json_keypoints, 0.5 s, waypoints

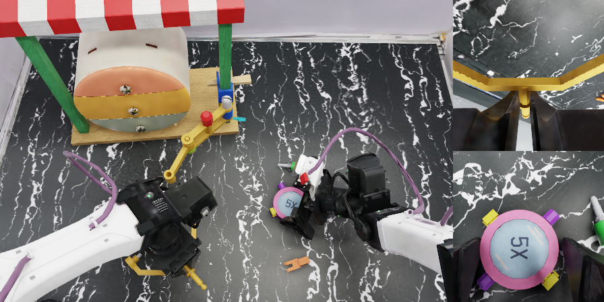R 286 -126 24, 31 80 -51, 93 -36 0, 89. L 133 93 87, 1 1 -100, 72 -70 0, 11. Camera -7 10 853, 44 1 -90, 3 -100 0
{"right": {"points": [248.3, -222.0, 84.3, 235.4, -105.8, 23.6, 336.8, -145.4, 23.7]}, "left": {"points": [131.7, 91.5, 206.5, 143.9, 82.5, 86.5, 121.8, 104.0, 86.6]}}

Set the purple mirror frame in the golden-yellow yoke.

{"right": {"points": [246.5, -221.1, 79.7, 234.3, -104.8, 18.8, 335.7, -145.7, 18.5]}, "left": {"points": [131.9, 91.3, 206.5, 140.0, 86.2, 86.5, 125.7, 100.2, 86.6]}}
